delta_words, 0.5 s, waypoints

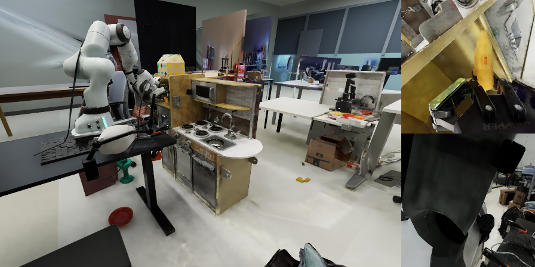R -314 338 1651, 41 71 57, -86 51 -2, 32. Camera 590, 0 38 93, 100 0 0

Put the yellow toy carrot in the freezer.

R right 23 down 19 away 40 tipaway 2 ccw 2 tipright 6 close 32
